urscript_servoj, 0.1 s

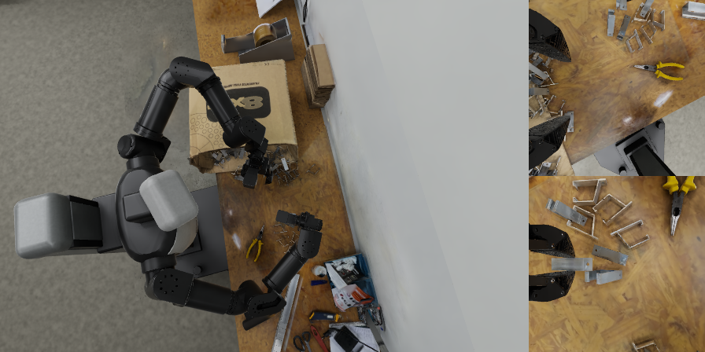R joints -62 -30 61 -70 29 -28 86, 525 -139 83, 4 9 -100, 49 87 9, 18. L joints 57 137 58 -122 45 32 -54, 365 79 214, -13 -24 -96, -87 50 -1, 77. Camera 335 -191 1377, 6 24 -97, 97 -26 0
servoj([-1.0805, -0.5172, 1.0613, -1.2298, 0.5073, -0.4801, 1.4994]) # right
rq_move(205) # right
servoj([0.9944, 2.3933, 1.0189, -2.1267, 0.7906, 0.5606, -0.9471]) # left
rq_move(43) # left

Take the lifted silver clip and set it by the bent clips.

servoj([-1.1473, -0.4026, 1.1345, -0.9600, 0.5557, -0.5723, 1.4628]) # right
rq_move(255) # right
rq_move(42) # left
